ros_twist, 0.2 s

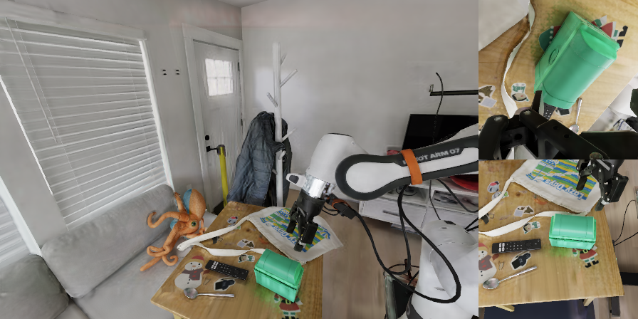R 388 114 161, 25 31 -92, -51 85 15, 87. Camera 262 590 615, 50 -79 -35, -86 -51 -6

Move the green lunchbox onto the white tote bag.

twist: {linear: {x: 0.033, y: 0.040, z: 0.003}, angular: {x: -0.26, y: 0.28, z: -0.54}}
gripper: {position: 0.088}
